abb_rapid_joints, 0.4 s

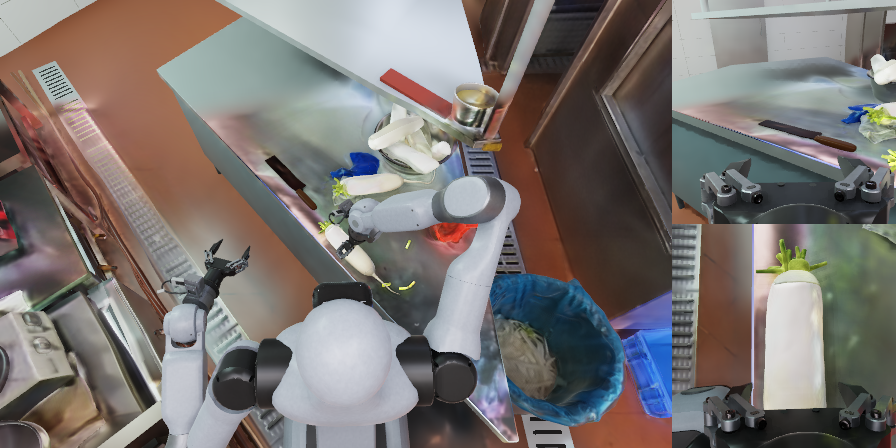R joints -116 -76 66 105 147 -31 14, 447 -36 44, 15 12 -98, 63 -78 0, 89. L joints 101 -62 -72 -136 -40 35 21, 413 320 183, 92 -26 -30, -28 -96 0, 90. Camera -135 -1 1221, 50 1 -86, -2 -100 -3
T_ROB_R: MoveAbsJ [-115.6,-75.9,66.5,105.3,147.5,-31.2,13.9], vmax, fine, tool0;
T_ROB_R: g_MoveTo 89.0;
T_ROB_L: MoveAbsJ [100.7,-61.6,-71.6,-136.1,-39.8,35.0,21.1], vmax, fine, tool0;
T_ROB_L: g_MoveTo 89.8;

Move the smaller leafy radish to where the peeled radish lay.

T_ROB_R: MoveAbsJ [-104.9,-72.6,68.5,107.6,151.7,-39.8,12.8], vmax, fine, tool0;
T_ROB_R: g_MoveTo 89.8;
